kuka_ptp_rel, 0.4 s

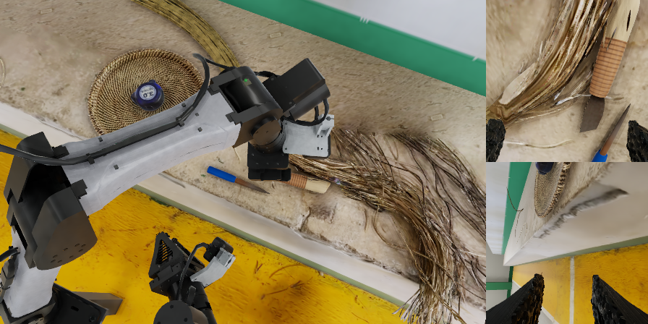R joints 77 122 52 48 25 85, 187 161 47, 61 72 -33, 0 -42 -91, 36. L joints -33 126 112 -61 0 36, 410 49 92, 21 -15 -97, -92 -36 -15, 87. Camera 153 2 749, 30 13 -94, 40 -92 0

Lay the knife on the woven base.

R: GRIP(36.0)
L: PTP_REL {A1 -2.24, A2 3.74, A3 5.01, A4 -1.99, A5 0.04, A6 3.36}
L: GRIP(87.5)
